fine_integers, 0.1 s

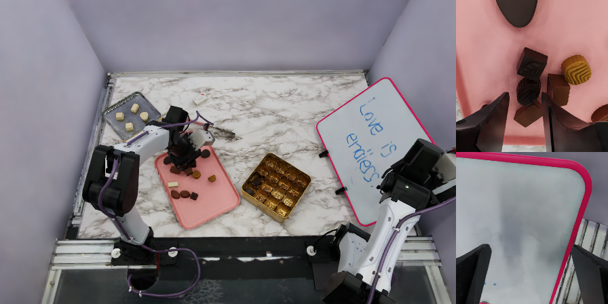R 138 -490 219, 28 -82 -50, -95 -32 0, 88. L 307 197 37, 18 -30 -94, -88 -47 -2, 35. Camera -176 45 953, 50 0 -87, -1 -100 0
13796,-49037,21880,18724,-13456,10864,8840,30748,19737,3712,25183,-15146,4636,3508

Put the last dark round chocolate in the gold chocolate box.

13801,-49030,21869,18725,-13462,10867,8840,30633,19836,2804,25209,-15114,4287,3526
